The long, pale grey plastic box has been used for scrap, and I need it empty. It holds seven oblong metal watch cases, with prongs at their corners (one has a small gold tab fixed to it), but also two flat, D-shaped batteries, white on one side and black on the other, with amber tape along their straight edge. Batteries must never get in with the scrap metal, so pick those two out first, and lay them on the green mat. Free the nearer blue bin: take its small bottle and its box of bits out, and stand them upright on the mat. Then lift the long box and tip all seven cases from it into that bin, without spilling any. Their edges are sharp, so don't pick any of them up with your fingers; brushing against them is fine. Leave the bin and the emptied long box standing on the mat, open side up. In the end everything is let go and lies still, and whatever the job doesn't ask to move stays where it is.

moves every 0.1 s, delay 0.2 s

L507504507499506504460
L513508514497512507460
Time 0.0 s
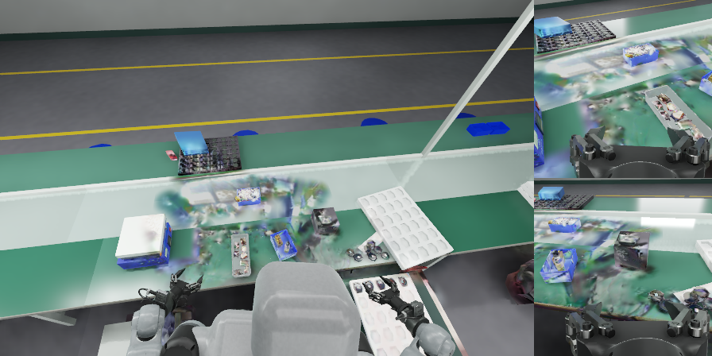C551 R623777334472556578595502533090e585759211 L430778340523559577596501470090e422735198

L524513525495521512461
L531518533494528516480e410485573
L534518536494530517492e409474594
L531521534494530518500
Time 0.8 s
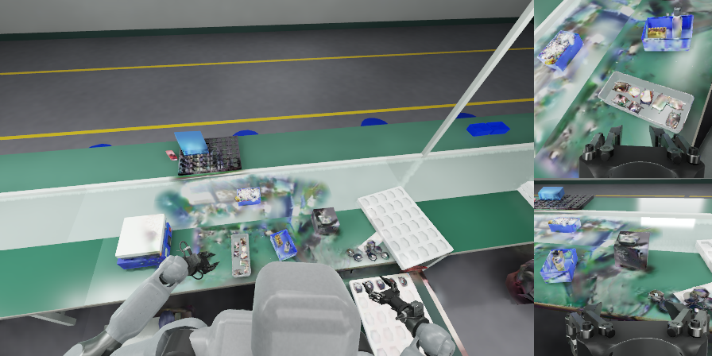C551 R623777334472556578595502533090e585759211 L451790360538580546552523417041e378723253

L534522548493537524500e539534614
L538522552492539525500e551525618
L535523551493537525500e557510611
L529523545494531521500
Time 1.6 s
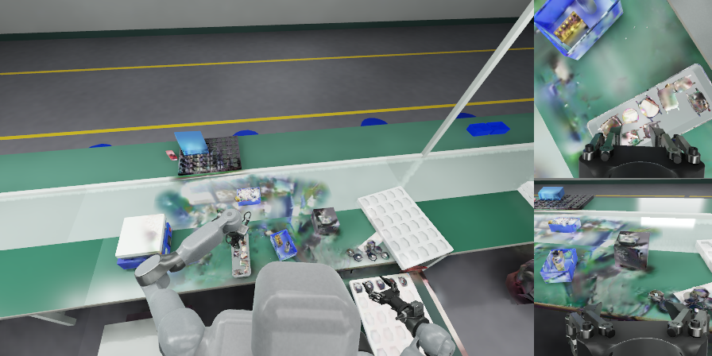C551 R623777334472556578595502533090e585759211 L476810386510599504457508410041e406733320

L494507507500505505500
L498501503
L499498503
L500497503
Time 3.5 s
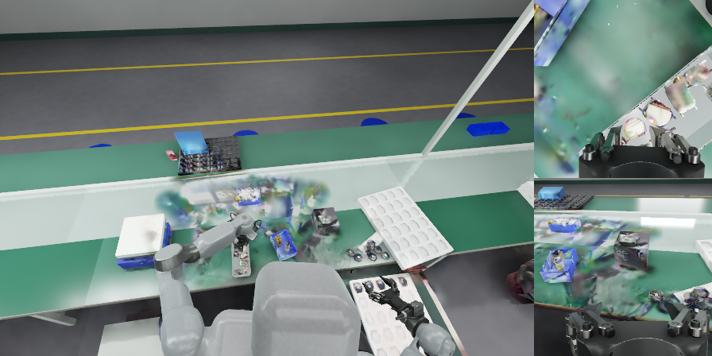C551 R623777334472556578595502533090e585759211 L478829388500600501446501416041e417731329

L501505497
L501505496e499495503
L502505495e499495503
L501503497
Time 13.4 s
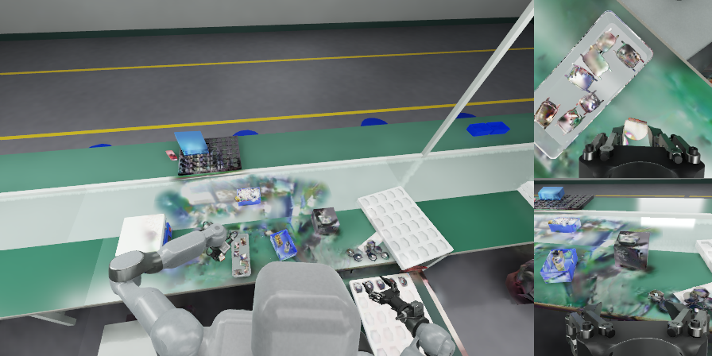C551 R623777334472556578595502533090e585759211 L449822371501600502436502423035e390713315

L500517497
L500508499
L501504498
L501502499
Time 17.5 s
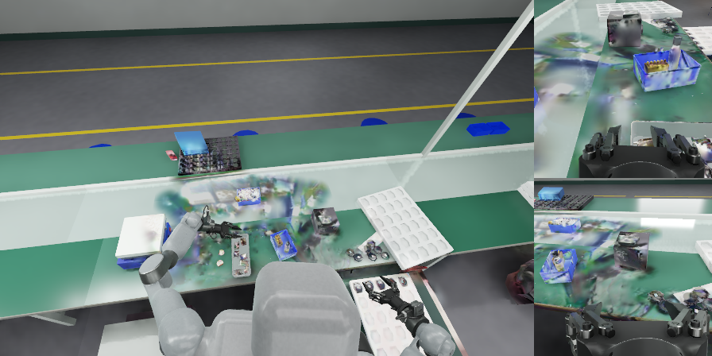C551 R624776334472556578595501532090e586758210 L475817406583554510512500401044e407734320

R517479514503498491500e530482493
R517474518503498491500e536477493
R516469523503498490500e541471494
R512466528504497489500e545466496
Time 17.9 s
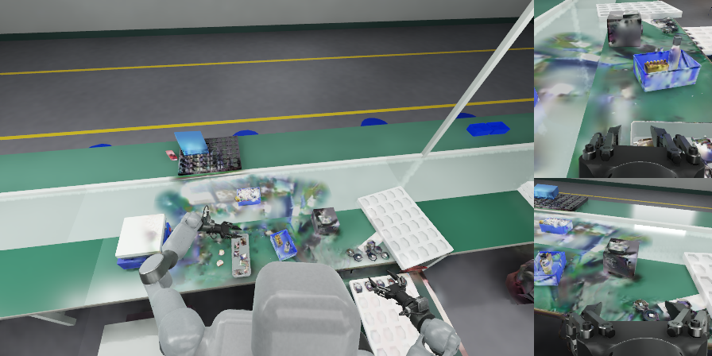C551 R630769339477555581594491532090e595753208 L475817406583554510512500401044e407734320

R506463533505495489500e548461500
R499463537505495491500e550457505
R492464542505495492500e551452511
R482467546504494493500e551449518
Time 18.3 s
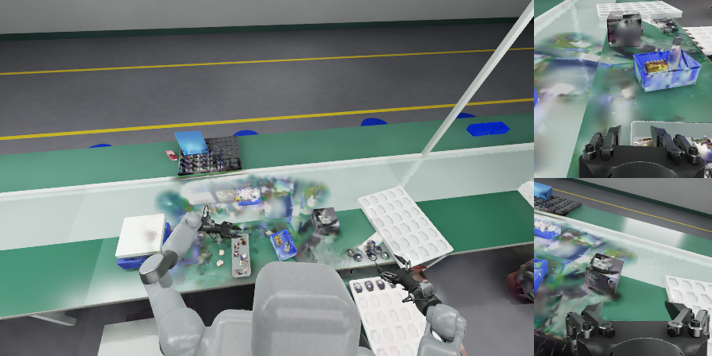C551 R635754352482551584591476533090e613739208 L475817406583554510512500401044e408734320

R471471548503493495500e550447527
R462477550503493497500e547447534
R454485549502493498500e542448542
R445495547499493500500e538450550
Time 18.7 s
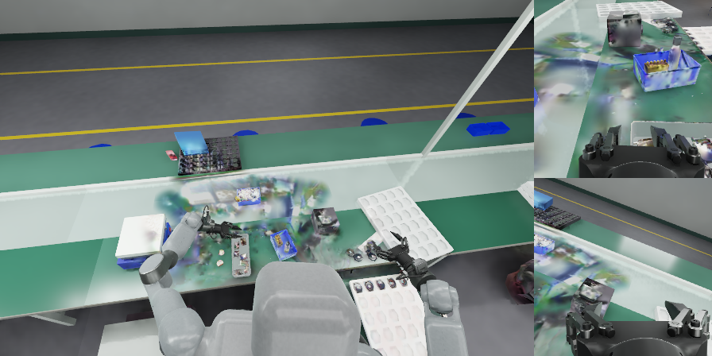C551 R627738373481544588587467536090e634718217 L475817406583554510512500401044e408734320

R438505544498494503500e532453558
R434514540496495504500e526458563
R431527533493496504500e519465568
R429535527492497504500e512472571
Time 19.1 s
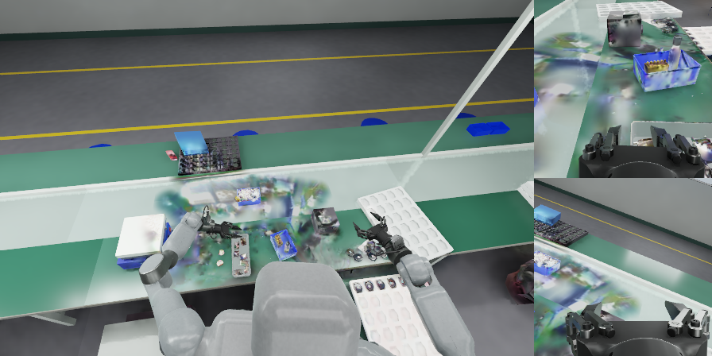C551 R609737390476543587587470539090e646702234 L475817406583554510512500401044e408734320

R428544518491498505500e505479572
R429551508489499505500e499486571
R431557498487500504500e493493570
R434558491486500503500e489499567
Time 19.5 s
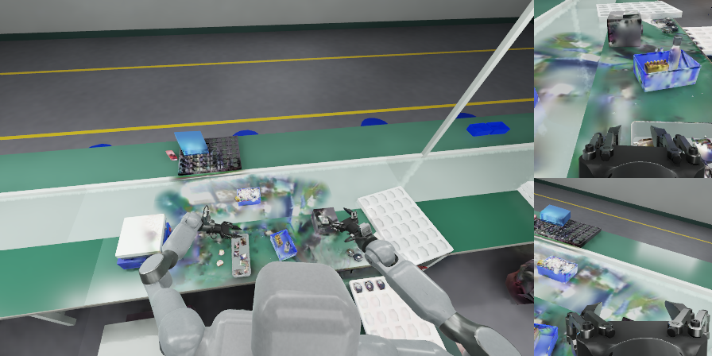C551 R585750401473550582589481541090e650691261 L475817406583554510512500401044e408734320

R437559483486500502500e485504563
R443558477486501501500e482508557
R448555471486500500500e480511551
R454549469487500499500e479513544
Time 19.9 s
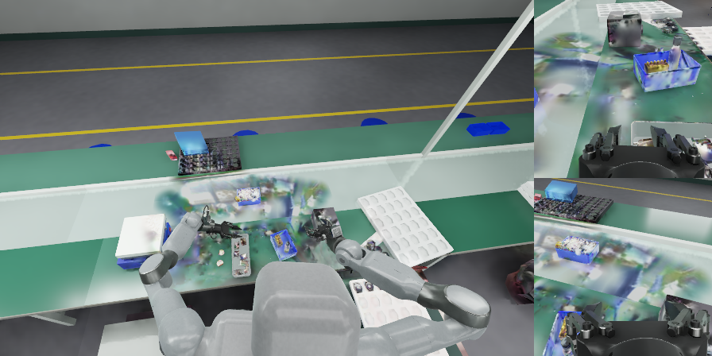C551 R562773398474563573592493539090e646691286 L475817406583554510512500401044e408734320

R461542469489500499500e480514537
R466536470491500499500e482513530
R474529473492500498500e484511524
R480521478494499499500e488508517
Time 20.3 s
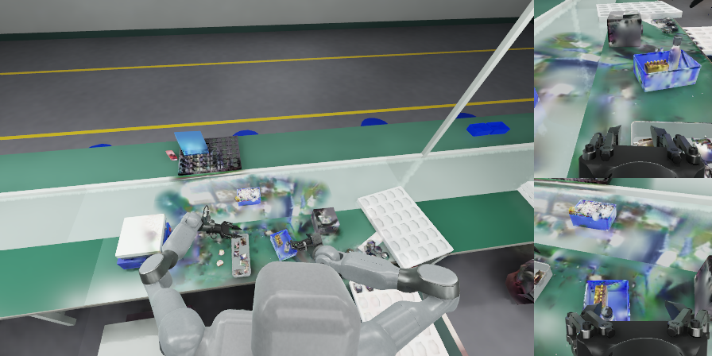C551 R546793386477576561593499537090e638695303 L475817406583554510512500401044e408734320

R488511487496499500500e493505509
R495505494e497503504
R498501499
hold
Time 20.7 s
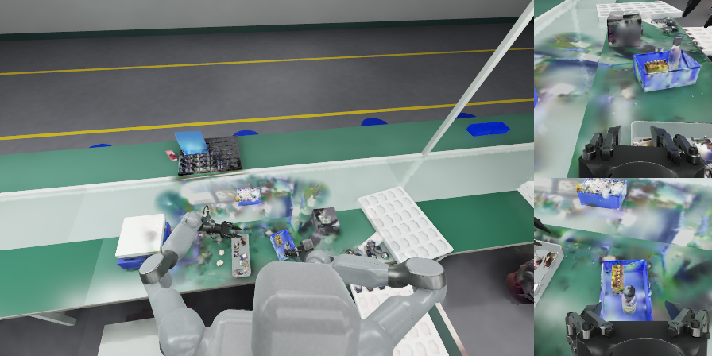C551 R541798380477579556593500537090e635698308 L475817406583554510512500401044e408734320

hold
hold
R497507506500500499460
R494514511500501499460
R490521516500501500470
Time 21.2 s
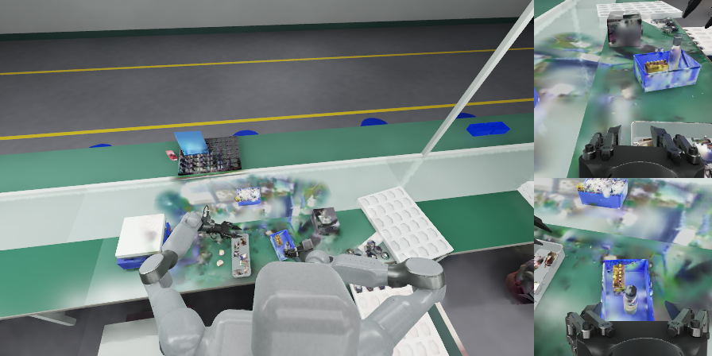C551 R540799381478580556593500538080e633699310 L475817406583554510512500401044e408734320

R489525518500501501489
R491521514
R494515509
R496507505
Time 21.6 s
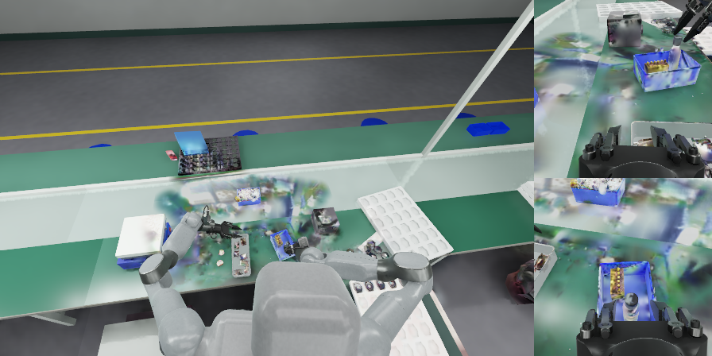C551 R538807387478580556593500536051e629702315 L475817406583554510512500401044e408734320

R499502502
hold
hold
hold
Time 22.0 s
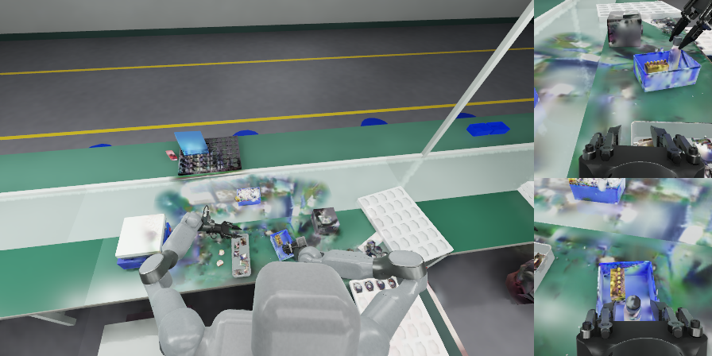C551 R536810388478580556593500536051e627704317 L475817406583554510512500401044e408734320

R499500501500500500460
R499500500500500500460
R499500500500500500471
R500500500500500500489
R500500500500500500491
